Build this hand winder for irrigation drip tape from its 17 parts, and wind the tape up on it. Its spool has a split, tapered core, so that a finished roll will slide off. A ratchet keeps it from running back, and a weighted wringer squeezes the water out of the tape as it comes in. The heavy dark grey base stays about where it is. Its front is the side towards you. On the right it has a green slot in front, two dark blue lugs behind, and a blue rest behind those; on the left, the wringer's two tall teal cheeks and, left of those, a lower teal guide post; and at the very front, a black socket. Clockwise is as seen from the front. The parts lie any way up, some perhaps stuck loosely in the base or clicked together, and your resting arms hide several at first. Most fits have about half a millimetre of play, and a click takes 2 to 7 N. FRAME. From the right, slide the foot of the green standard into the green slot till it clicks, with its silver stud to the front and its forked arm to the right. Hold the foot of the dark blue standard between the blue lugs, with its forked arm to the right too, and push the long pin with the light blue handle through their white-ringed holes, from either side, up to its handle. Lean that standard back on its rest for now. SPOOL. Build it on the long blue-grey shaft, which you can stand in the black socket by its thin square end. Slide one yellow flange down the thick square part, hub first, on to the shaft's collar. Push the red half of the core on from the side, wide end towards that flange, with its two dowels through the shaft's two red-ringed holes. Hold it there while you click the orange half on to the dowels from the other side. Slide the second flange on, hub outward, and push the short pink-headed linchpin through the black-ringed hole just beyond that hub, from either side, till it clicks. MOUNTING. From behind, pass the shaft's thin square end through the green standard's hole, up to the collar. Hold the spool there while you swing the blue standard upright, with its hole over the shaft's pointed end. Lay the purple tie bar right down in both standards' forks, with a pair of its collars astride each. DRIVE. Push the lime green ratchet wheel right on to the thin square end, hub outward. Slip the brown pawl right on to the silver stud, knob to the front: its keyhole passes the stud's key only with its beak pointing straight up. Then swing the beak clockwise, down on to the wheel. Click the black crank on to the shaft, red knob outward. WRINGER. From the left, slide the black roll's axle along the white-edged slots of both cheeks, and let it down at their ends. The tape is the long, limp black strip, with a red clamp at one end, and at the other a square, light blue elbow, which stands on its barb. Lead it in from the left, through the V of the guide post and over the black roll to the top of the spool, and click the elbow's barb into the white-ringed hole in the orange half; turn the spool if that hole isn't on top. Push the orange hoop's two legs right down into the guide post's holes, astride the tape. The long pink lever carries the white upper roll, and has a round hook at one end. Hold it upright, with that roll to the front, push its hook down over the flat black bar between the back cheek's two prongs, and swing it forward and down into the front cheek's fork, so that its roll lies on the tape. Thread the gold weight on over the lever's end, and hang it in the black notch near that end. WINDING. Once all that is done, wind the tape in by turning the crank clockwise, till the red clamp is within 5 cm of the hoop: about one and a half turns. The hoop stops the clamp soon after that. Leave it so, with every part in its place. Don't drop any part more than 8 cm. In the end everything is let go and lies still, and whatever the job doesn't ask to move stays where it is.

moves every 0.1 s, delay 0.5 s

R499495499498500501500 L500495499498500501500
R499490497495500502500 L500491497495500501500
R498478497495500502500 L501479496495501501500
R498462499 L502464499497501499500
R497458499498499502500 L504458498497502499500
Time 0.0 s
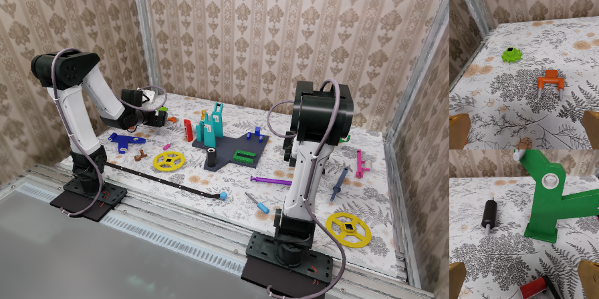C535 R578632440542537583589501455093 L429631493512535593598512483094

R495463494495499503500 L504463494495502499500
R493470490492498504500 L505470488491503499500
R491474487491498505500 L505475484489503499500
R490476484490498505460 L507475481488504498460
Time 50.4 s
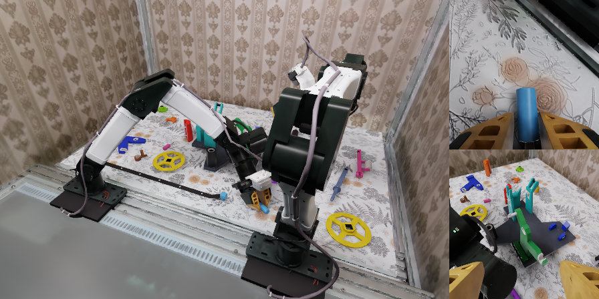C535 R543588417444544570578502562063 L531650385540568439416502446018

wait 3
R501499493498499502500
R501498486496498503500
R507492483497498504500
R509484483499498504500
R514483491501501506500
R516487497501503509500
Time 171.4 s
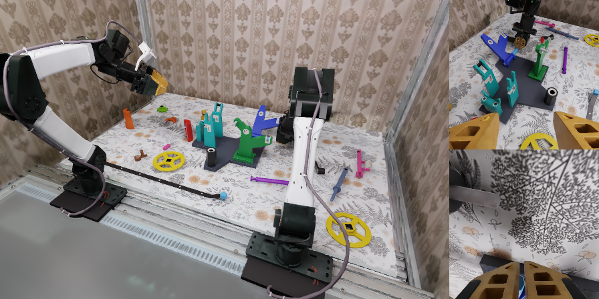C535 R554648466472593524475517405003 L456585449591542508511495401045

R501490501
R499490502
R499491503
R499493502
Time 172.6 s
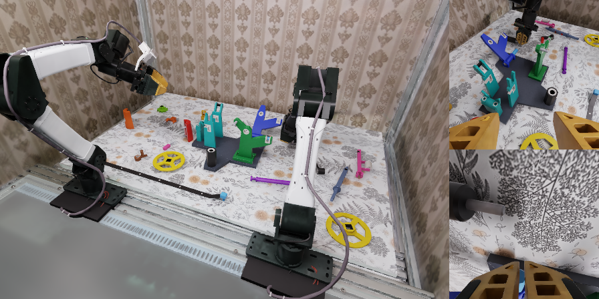C535 R557645465473593525472517405003 L456585449591542508511495401045

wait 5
R502486491499498501500
R504470482497497501500
R513466473496491500500
R522465468497487498500
R527476462496482497500
R525490457494477497500
R521498456493473498535
R520500457493471497535
R522501458494470497519
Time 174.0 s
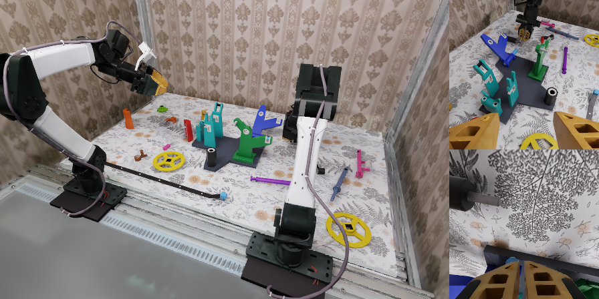C535 R559639462472593522477515404003 L456585449591542508511495401045

R523505457493470497500
R524508455491470497500
R524510454490470497500
R524510454490470497500
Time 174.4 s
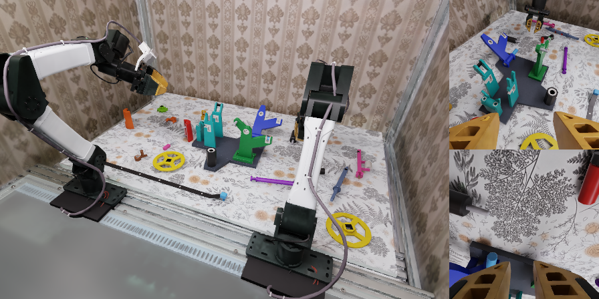C535 R568634451470594514497514401027 L456585449591542508511495401045

R524511454490470497500
R526511456490470496500
R527511458491470496500
R527511458491470496500
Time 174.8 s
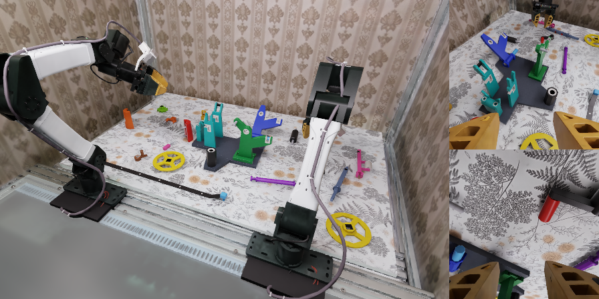C535 R575632440471596505524512404037 L456585449591542508511495401045

R525511458490472497500
R517511465490478498500
R513511466490481499500
R510511469491483499500
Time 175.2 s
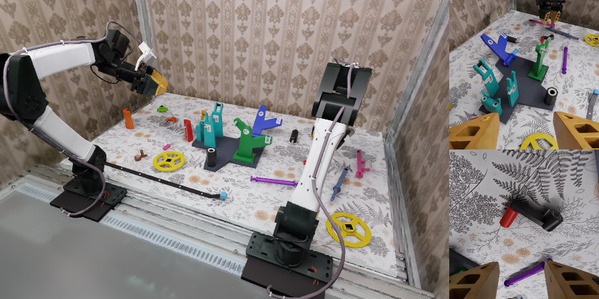C535 R584633430476597495549508413037 L456585449591542508511495401045

R508510471491486499500
R508509474492489499500
R508507478494491498500
R507507479495492498500
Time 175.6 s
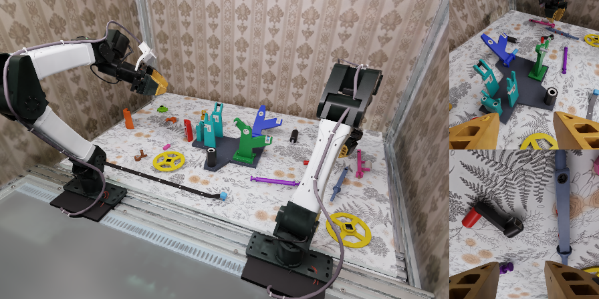C535 R592634422483598488569503427037 L456585449591542508511495401045

R506506483496494498500
R505505485496496498500
R504504487496497499500
R502506485496497499500
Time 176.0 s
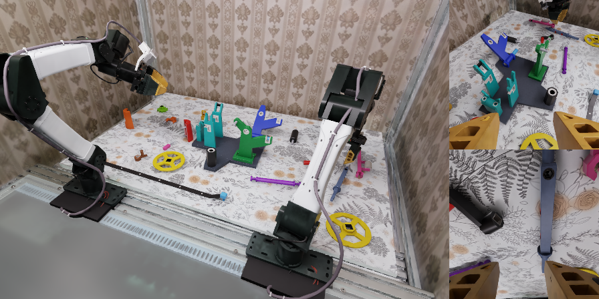C535 R595636416485597482577500437037 L456585449591542508511495401045

R501506485496498500500
R501505486496499499500
R503503490497499498500
R503502491497499498500
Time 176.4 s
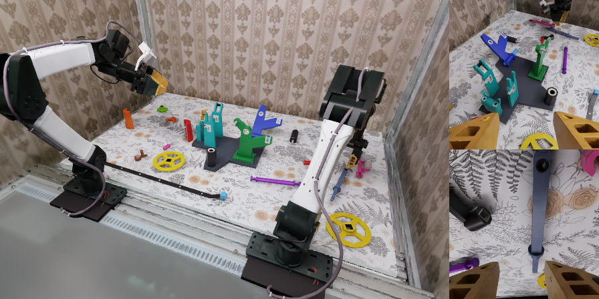C535 R596638413485597479581499441037 L456585449591542508511495401045

R502501491497499498500
R502501491497500498500
R502501491497500498500
R502501493
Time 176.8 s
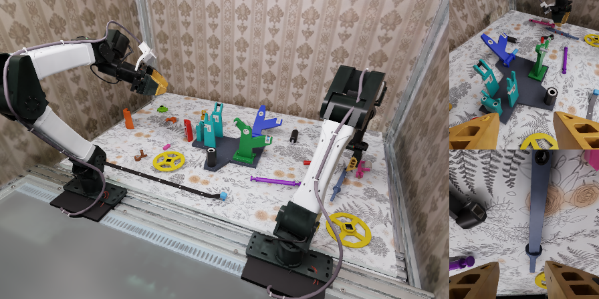C535 R595639411484596477582500443037 L456585449591542508511495401045

R502500495
R501499498
hold
hold
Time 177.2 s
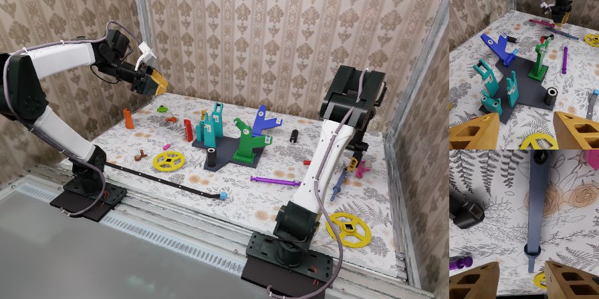C535 R595639410485596476582499443037 L456585449591542508511495401045

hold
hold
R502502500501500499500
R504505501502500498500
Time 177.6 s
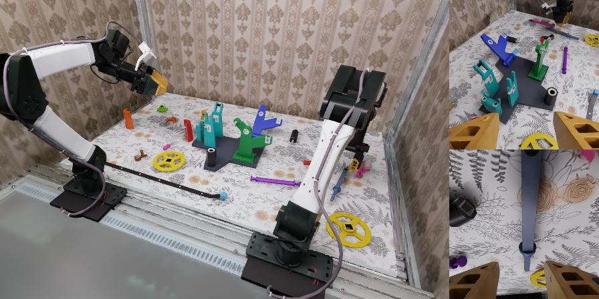C535 R596639409486596474582497443037 L456585449591542508511495401045

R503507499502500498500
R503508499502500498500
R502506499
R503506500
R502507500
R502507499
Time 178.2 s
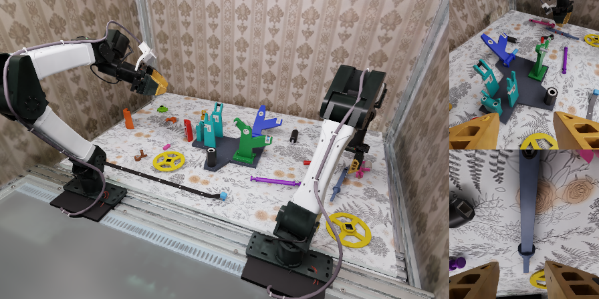C535 R596640408487596475582496443037 L456585449591542508511495401045

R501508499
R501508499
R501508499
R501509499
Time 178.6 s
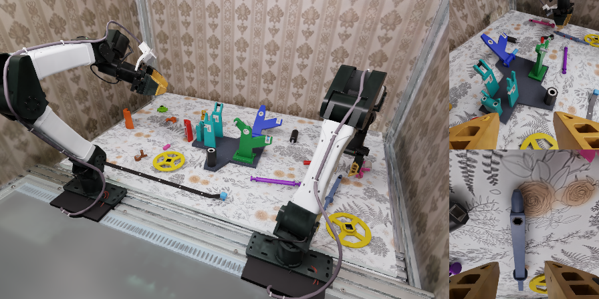C535 R596642407488596476582496443037 L456585449591542508511495401045

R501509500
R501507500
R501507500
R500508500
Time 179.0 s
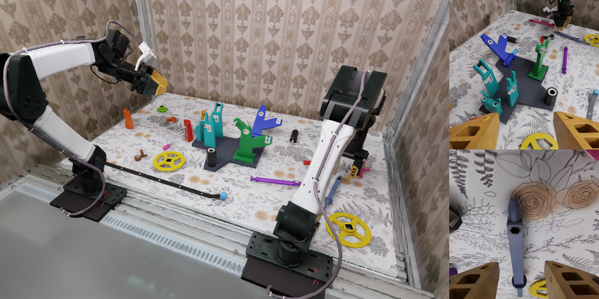C535 R596645407488596476582496443037 L456585449591542508511495401045

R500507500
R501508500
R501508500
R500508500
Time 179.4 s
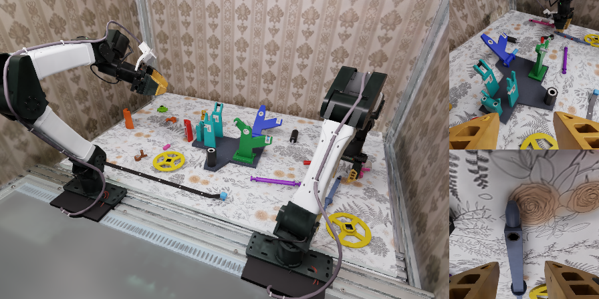C535 R596647406488596476582496442037 L456585449591542508511495401045

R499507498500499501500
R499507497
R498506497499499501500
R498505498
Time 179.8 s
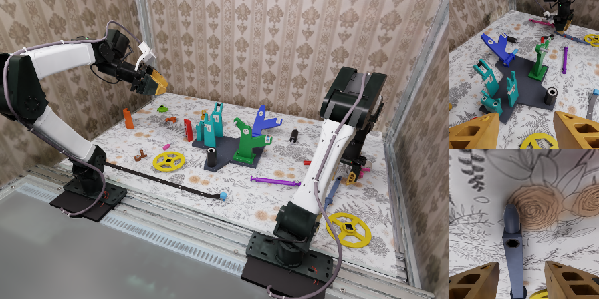C535 R596650405488596476582496442037 L456585449591542508511495401045

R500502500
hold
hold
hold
